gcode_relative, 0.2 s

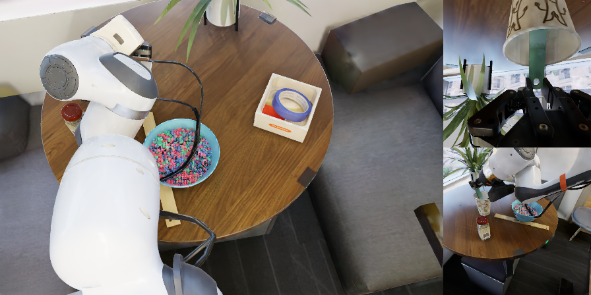R 846 166 147, 78 -11 -62, 14 99 0, 21. Camera 238 -47 791, 46 0 -89, 1 -100 0

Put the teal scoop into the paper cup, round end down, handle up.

G91 G1 X0.0 Y0.0 Z0.0 A0.0 B0.0 C0.0 S0.0
